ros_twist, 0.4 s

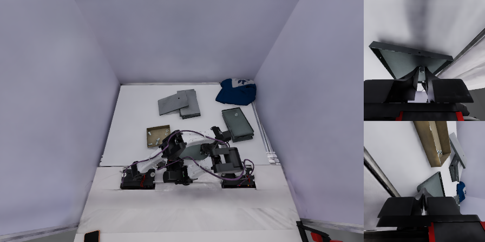R 106 75 26, 80 36 -48, 59 -31 74, 0. L 139 -103 22, -3 4 -100, -98 -18 2, 19. Camera -167 40 969, 50 -1 -87, -1 -100 0

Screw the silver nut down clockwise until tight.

right_twist: {linear: {x: 0.000, y: -0.001, z: 0.000}, angular: {x: 0.00, y: 0.00, z: 0.00}}
right_gripper: {position: 0.000}
left_twist: {linear: {x: -0.006, y: 0.000, z: 0.011}, angular: {x: -0.01, y: 0.03, z: -0.74}}
left_gripper: {position: 0.000}
